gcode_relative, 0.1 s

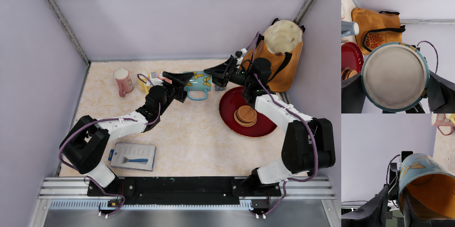R 383 -101 301, 49 87 0, -1 1 -100, 22. L 382 -33 251, 85 -53 -2, 1 -3 100, 84. Camera -107 17 855, 49 4 -87, 1 -100 -4

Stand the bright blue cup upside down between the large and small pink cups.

T1 G91 G1 X0.1 Y-5.9 Z-0.6 A-0.2 B-0.3 C0.1 S21.8
T2 G91 G1 X0.2 Y0.3 Z-0.1 A0.0 B0.0 C0.0 S43.6
